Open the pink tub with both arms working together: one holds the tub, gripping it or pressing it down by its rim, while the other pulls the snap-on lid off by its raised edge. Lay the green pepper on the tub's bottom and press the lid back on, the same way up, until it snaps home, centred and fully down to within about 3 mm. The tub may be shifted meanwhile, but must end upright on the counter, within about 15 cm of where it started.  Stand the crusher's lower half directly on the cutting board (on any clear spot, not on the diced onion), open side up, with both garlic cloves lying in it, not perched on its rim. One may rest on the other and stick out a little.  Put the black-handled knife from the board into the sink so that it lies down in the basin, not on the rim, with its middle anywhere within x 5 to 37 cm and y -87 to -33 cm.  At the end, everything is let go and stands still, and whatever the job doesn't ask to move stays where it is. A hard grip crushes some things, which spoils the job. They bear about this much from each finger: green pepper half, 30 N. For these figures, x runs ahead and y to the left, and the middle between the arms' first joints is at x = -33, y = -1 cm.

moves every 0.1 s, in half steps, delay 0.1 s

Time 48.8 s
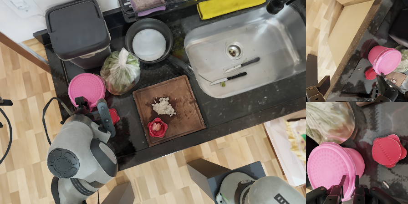C579 R445690283488587549521550416019e523589171 L391663272548586516555456571089e423550177

R492466544500500500481
R484488567498500500481
R484510579500500500484
R480512567500498500494
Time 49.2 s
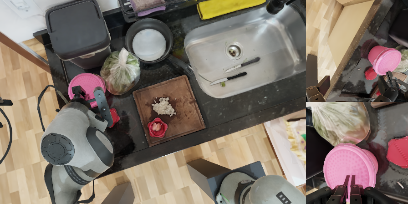C579 R443685296488587548521550416000e521589176 L391663272548586516555456571089e423550177

R487518525
R494522502
R498522496
R500518500
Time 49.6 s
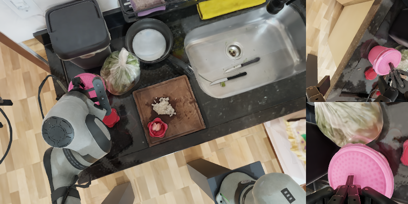C579 R441688299487586549522550417000e518591182 L391663272548586516555456571089e423550177

R502522500
R502528500
R502524498
R502518498
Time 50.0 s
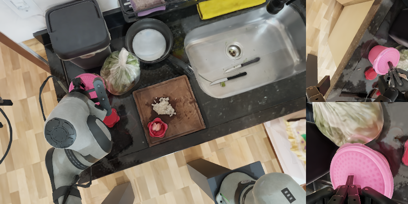C579 R441690299487586549522551417000e517592182 L391663272548586516555456571089e423550177

R507490486
R509462474e523466485
R519440437498502498540e547446454
R527434407498502500540
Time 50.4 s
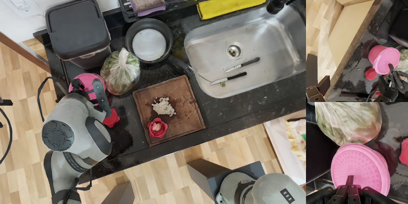C579 R442683294487587548521550416003e521588177 L391663272548586516555456571089e423550177

R534450400500500498540
R531460410502500498540
R523472441500502498540
R516480461498502500540
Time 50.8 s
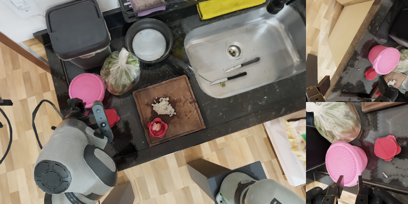C579 R446675277487586549522550416035e531581166 L391663272548586516555456571089e423550177

R509492486498500500540
R506498498500500500540
R504500502500500500531
R502500502500500500522
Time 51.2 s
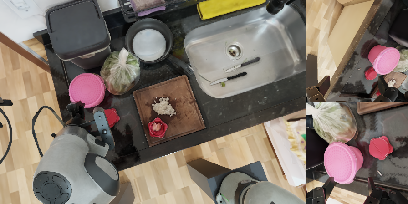C579 R447674274487587548522550416075e535580163 L391663272548586516555456571089e423550177

R502500500500500500514
R500500500500500500505
hold
hold
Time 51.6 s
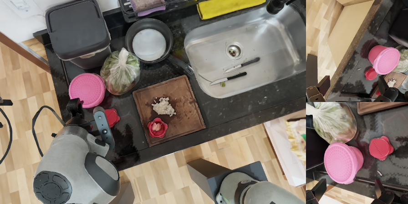C579 R448674274487587548522550416088e535580163 L391663272548586516555456571089e423550177

hold
hold
hold
hold
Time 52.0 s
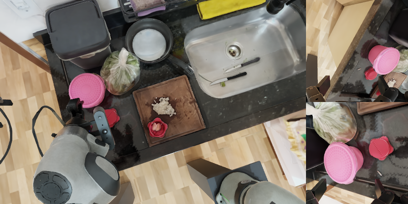C579 R448674274487587548522550416088e535579163 L391663272548586516555456571089e423550177

hold
hold
hold
hold
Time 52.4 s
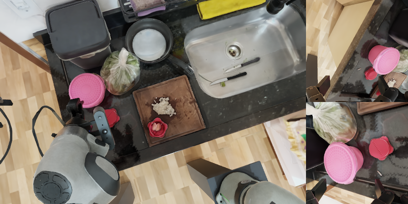C579 R448674274487587548522550416088e535579163 L391663272548586516555456571089e423550177

hold
hold
hold
hold
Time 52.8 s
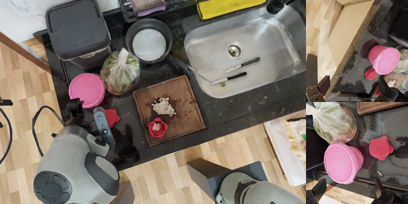C579 R448674274487587548522550416088e535579163 L391663272548586516555456571089e423550177

done
